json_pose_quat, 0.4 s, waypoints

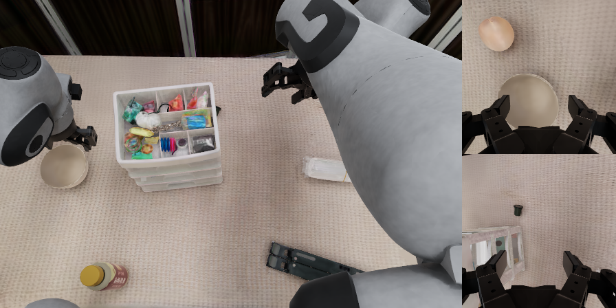R 539 -125 205, 6 43 -90, 4 -90 -42, 70. L 446 371 112, 0 20 -98, 4 -98 -20, 75. Camera 147 -21 841, 36 1 -93, 2 -100 0
{"right": {"position": [0.539, -0.125, 0.205], "rotation": [0.218, -0.975, -0.013, -0.034], "gripper": 0.070}, "left": {"position": [0.446, 0.371, 0.112], "rotation": [0.102, -0.995, -0.020, 0.000], "gripper": 0.075}}

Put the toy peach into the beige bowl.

{"left": {"position": [0.529, 0.469, 0.109], "rotation": [-0.001, -1.000, -0.021, -0.001], "gripper": 0.085}}
